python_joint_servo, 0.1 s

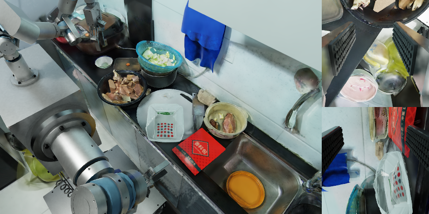R joints 50 -66 -123 -99 59 -52 42, 259 -289 103, 99 -5 -11, -11 1 -99, 68. L joints -150 -70 120 -112 -73 143 -11, 401 379 297, 0 0 -100, -84 -54 0, 42. Camera -21 -562 979, 43 47 -77, 74 -67 1
right.servo_j([0.869, -1.160, -2.145, -1.736, 1.036, -0.900, 0.731])
right.gripper.move(0.068)
left.servo_j([-2.625, -1.216, 2.092, -1.960, -1.280, 2.491, -0.191])
left.gripper.move(0.042)

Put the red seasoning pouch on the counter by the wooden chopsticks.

finish()
